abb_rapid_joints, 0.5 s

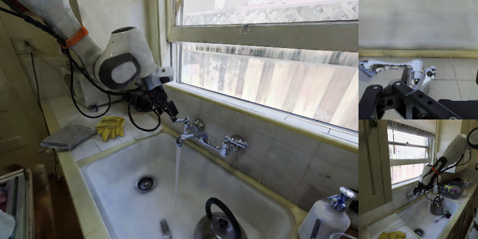R joints 0 4 0 -142 0 173 -2, 580 5 209, 42 1 -91, -3 100 0, 88. Camera 237 -462 503, 58 67 -46, 76 -65 2
MoveAbsJ [0.5,4.3,-0.1,-142.0,-0.3,172.5,-1.9], vmax, fine, tool0;
g_MoveTo 88.0;

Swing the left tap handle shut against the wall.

MoveAbsJ [6.8,13.3,-3.6,-135.2,-5.9,174.7,6.7], vmax, fine, tool0;
g_MoveTo 88.6;
